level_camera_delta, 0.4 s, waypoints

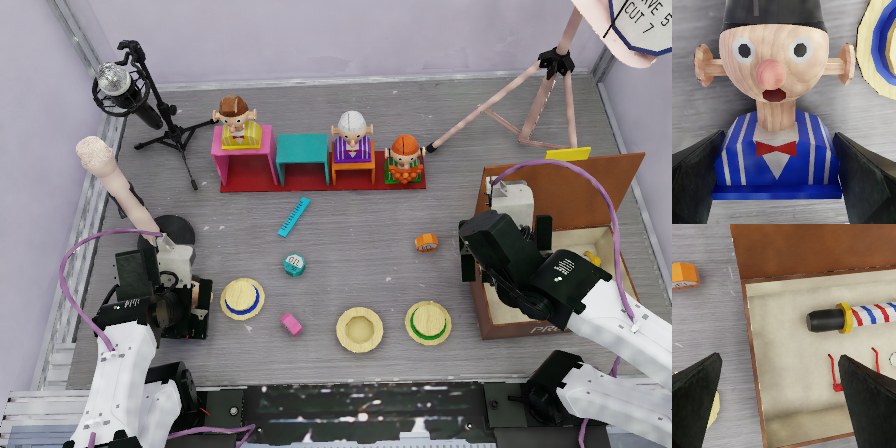R 238 802 384, 12 65 75, 99 -15 -3, 83. L -314 928 320, 3 89 45, 100 1 -9, 75. Camera 957, -3 87 49, 100 4 0

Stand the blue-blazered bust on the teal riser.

R559512491476490497499 L500500506503501499460
